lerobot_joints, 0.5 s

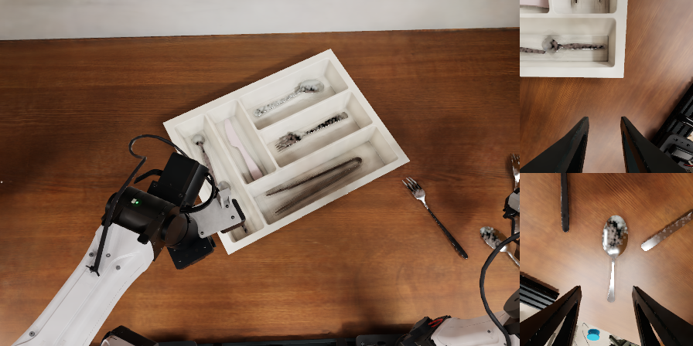R joints -52 97 69 -63 2 -89, 178 -482 97, -4 0 -100, 60 -80 -2, 54. L joints -26 71 56 -64 6 38, 203 135 137, 9 -18 -98, -90 -44 0, 35. Camera 27 35 894, 37 -2 -93, -3 -100 0
{"right_j1.pos": -51.8, "right_j2.pos": 97.0, "right_j3.pos": 68.6, "right_j4.pos": -62.5, "right_j5.pos": 1.7, "right_j6.pos": -89.0, "right_grip.pos": 58, "left_j1.pos": -25.9, "left_j2.pos": 71.2, "left_j3.pos": 55.5, "left_j4.pos": -63.6, "left_j5.pos": 5.9, "left_j6.pos": 38.4, "left_grip.pos": 37}

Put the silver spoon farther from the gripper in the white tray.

{"right_j1.pos": -54.6, "right_j2.pos": 97.4, "right_j3.pos": 68.9, "right_j4.pos": -61.9, "right_j5.pos": 2.4, "right_j6.pos": -91.0, "right_grip.pos": 60, "left_j1.pos": -25.9, "left_j2.pos": 71.2, "left_j3.pos": 55.5, "left_j4.pos": -63.6, "left_j5.pos": 5.9, "left_j6.pos": 38.4, "left_grip.pos": 38}
